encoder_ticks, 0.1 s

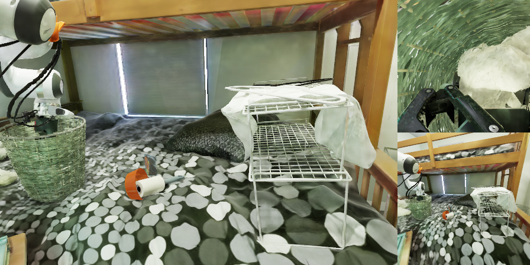R joints 37 40 37 -99 -18 107 60, 182 523 153, -23 -34 -91, -38 90 -24, 65. Camera 221 -488 492, 50 82 -29, 84 -54 -5
2466,2498,2470,919,1845,3270,2733,65

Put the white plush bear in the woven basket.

2476,2501,2459,911,1820,3294,2741,26
